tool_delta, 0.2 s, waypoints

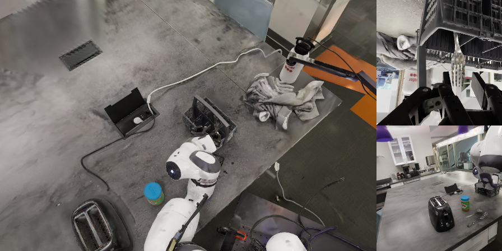R 97 1048 530, 46 54 71, -86 6 51, 34. Camera 1219, -1 89 46, 100 1 0

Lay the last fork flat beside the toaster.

R499502530497498499500
